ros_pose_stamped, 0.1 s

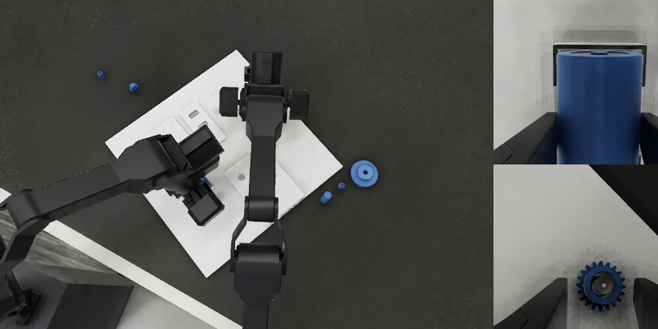R 586 -70 36, 49 14 -86, 29 -96 1, 27. L 345 4 44, 14 -9 -99, -51 -86 0, 30. Camera 185 -180 897, 27 11 -96, 34 -94 -1
right_pose: {position: {x: 0.5861, y: -0.0699, z: 0.0356}, orientation: {x: -0.954, y: -0.143, z: -0.261, w: 0.036}}
right_gripper: {position: 0.0267}
left_pose: {position: {x: 0.3446, y: 0.0037, z: 0.0445}, orientation: {x: 0.961, y: -0.264, z: 0.082, w: 0.024}}
left_gripper: {position: 0.0299}

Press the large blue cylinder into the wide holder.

right_pose: {position: {x: 0.5879, y: -0.0692, z: 0.0449}, orientation: {x: -0.952, y: -0.142, z: -0.270, w: 0.038}}
right_gripper: {position: 0.0492}
left_pose: {position: {x: 0.3436, y: 0.0035, z: 0.0408}, orientation: {x: 0.960, y: -0.266, z: 0.082, w: 0.025}}
left_gripper: {position: 0.0236}
